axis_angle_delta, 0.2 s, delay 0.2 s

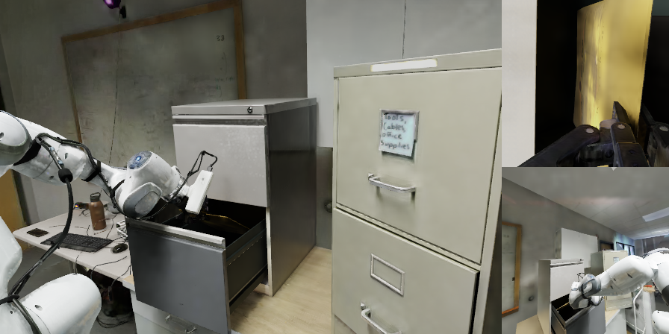R 627 174 314, 69 -2 -72, -72 -6 -69, 13. Camera -174 -560 735, 81 54 -23, 55 -83 -5

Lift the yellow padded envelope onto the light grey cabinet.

position: -7.2 -0.4 7.1; rotation: -0.30 0.22 -0.93 2.4; gripper: 0.0
